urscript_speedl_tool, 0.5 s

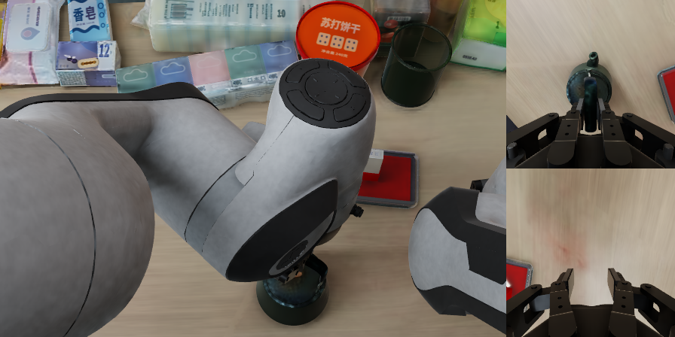R 262 778 260, 0 100 0, 14 0 -99, 40. L 54 765 265, 0 100 -4, 50 3 86, 15. Camera 898, 0 90 44, 100 0 0

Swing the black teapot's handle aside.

speedl(in_tool([0.000, 0.000, 0.000, 0.00, 0.00, 0.00]), a=5) # right
rq_move(135) # right
speedl(in_tool([0.000, 0.000, -0.001, 0.00, 0.00, 0.00]), a=5) # left
rq_move(166) # left
